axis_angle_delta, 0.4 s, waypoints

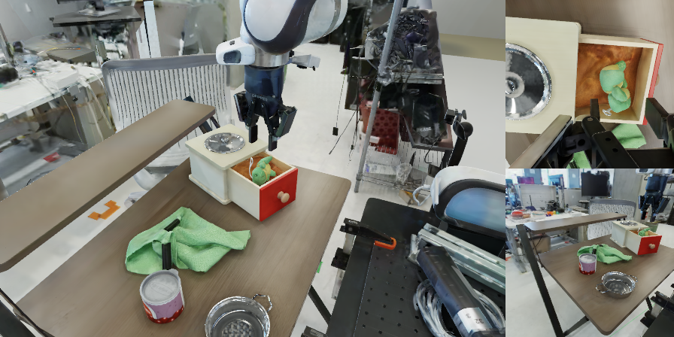R 569 -138 167, 0 1 -100, -97 24 0, 50. Camera 290 433 528, 39 -73 -56, -88 -47 0

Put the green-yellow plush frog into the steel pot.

position: 0.2 0.2 -6.5; rotation: -0.01 0.03 1.00 4.5
